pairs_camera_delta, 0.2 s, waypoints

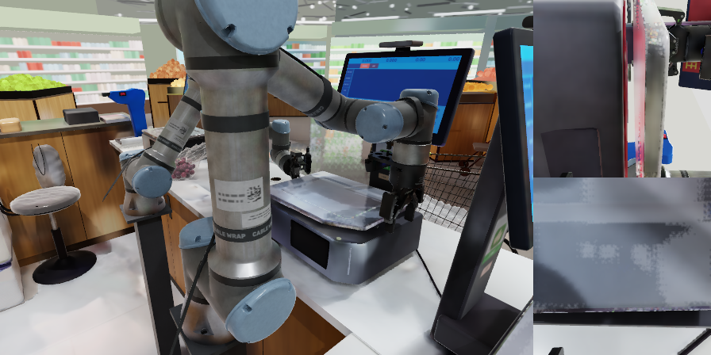R 326 120 755, 1 94 35, 79 -22 57, 88. L 130 -2 1095, 25 34 -91, -1 -94 -35, 88. Camera 522, -1 -94 -35

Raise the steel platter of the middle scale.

R: position x=-4 y=-2 z=+2 rotation rx=+0.1 ry=+0.5 rz=+0.2 | L: rotation rx=+0.0 ry=+0.0 rz=+0.1
